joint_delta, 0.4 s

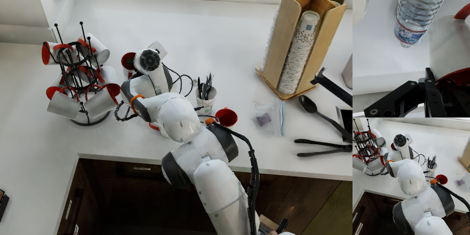R joints -19 61 -17 -57 8 161 23, 826 -458 148, 56 -43 -71, 73 66 17, 8. Camera 19 321 1245, 37 -47 -80, -78 -62 0

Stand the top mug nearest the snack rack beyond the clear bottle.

R505572496582497493521492
